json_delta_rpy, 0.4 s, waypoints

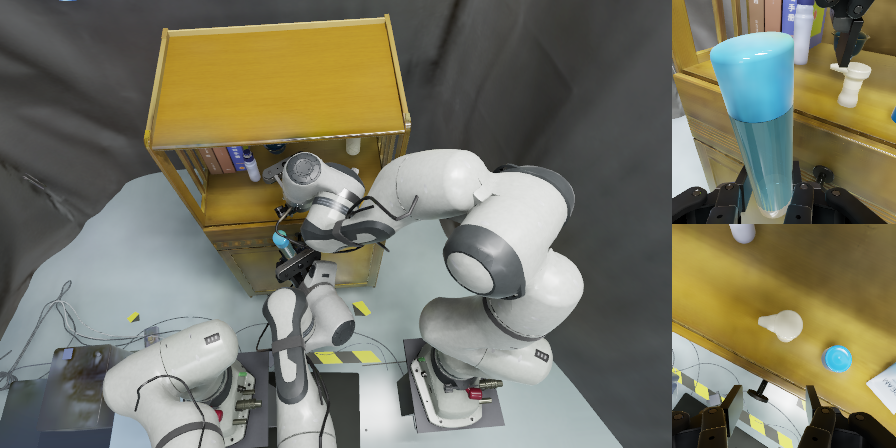R 428 60 92, 30 10 -95, 45 -89 5, 56. L 339 106 2, 82 39 -42, 46 -88 7, 34. Camera -138 -15 1081, 46 -2 -89, -8 -100 -2

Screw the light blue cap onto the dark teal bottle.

{"right": {"position": {"x": 37.8, "y": -61.3, "z": -14.9}, "rotation": {"roll": 6.4, "pitch": -7.1, "yaw": -6.8}}, "left": {"position": {"x": 68.3, "y": 77.7, "z": 46.4}, "rotation": {"roll": 0.9, "pitch": 7.0, "yaw": 10.1}, "grip": 0.00}}
